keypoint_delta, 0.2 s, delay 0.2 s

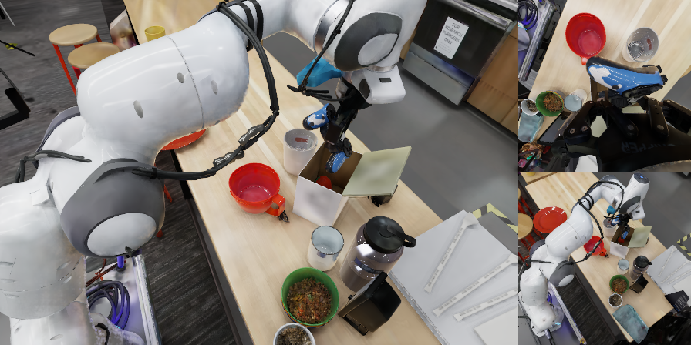R 175 460 513, -11 99 7, 54 0 84, 58. Camera 697, 0 75 66, 100 0 0

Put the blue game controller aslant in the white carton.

R511549492505496545462496477
